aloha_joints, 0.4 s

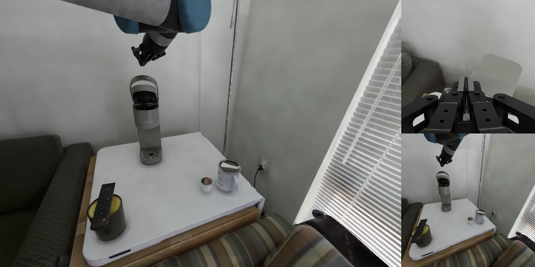R joints -188 -52 58 -104 -35 -80, 811 226 455, 20 81 -56, 97 -23 0, 1. Camera 337 -334 521, 76 46 -46, 54 -84 4
[-3.282, -0.903, 1.008, -1.817, -0.603, -1.401, 0.01]

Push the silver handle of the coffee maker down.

[-3.280, -0.882, 1.061, -1.881, -0.604, -1.411, 0.00]
